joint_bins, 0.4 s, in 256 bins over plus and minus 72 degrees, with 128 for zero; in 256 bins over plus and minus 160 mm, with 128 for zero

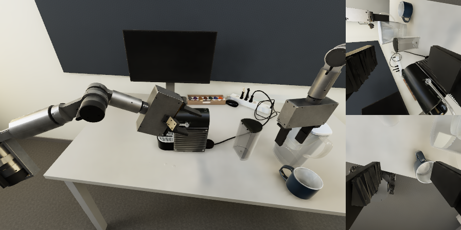R joints 14 22 18 -77 94 98 25, 638 -425 232, 0 0 -100, 15 -99 0, 72. L joints -2 68 -35 -87 -69 47 84, 641 -59 308, 22 -84 -49, -12 48 -87, 72. Base. Head 0 36. Camera 211 1 654, 81 0 -59, 0 -100 0

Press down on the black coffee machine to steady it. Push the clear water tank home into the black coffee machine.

128 128 128 128 128 128 128 254 128 128 128 128 128 128 128 254 144 132 129 128 128
